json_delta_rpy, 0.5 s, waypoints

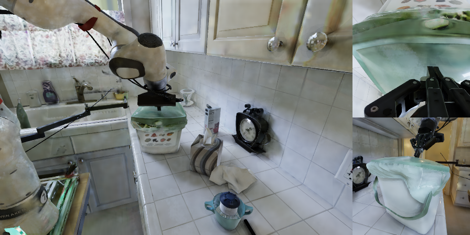R 481 227 252, 18 55 -82, -96 30 -1, 4. Camera 333 -498 520, 28 88 -40, 95 -30 0

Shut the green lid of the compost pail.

{"arm": {"position": {"x": -18.9, "y": -43.9, "z": 84.8}, "rotation": {"roll": 0.1, "pitch": 0.4, "yaw": -1.0}, "grip": 0.83}}
